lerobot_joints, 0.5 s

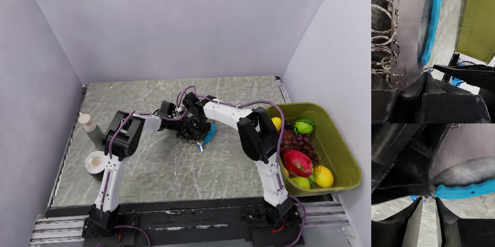R joints 34 125 96 -51 -2 -5, 350 -64 38, 13 12 -98, 64 -77 -1, 19. L joints -26 137 86 -1 57 -42, 365 -47 28, -8 -90 -42, -5 -42 91, 2. Camera -141 19 881, 57 -2 -82, -6 -100 -2
{"right_j1.pos": 34.1, "right_j2.pos": 125.1, "right_j3.pos": 96.5, "right_j4.pos": -50.9, "right_j5.pos": -1.9, "right_j6.pos": -4.9, "right_grip.pos": 23, "left_j1.pos": -26.1, "left_j2.pos": 137.3, "left_j3.pos": 85.8, "left_j4.pos": -0.9, "left_j5.pos": 57.2, "left_j6.pos": -42.0, "left_grip.pos": 2}

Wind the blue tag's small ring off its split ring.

{"right_j1.pos": 34.4, "right_j2.pos": 124.9, "right_j3.pos": 95.4, "right_j4.pos": -50.1, "right_j5.pos": -2.4, "right_j6.pos": -7.3, "right_grip.pos": 24, "left_j1.pos": -25.7, "left_j2.pos": 136.3, "left_j3.pos": 83.7, "left_j4.pos": -0.5, "left_j5.pos": 57.6, "left_j6.pos": -41.0, "left_grip.pos": 0}
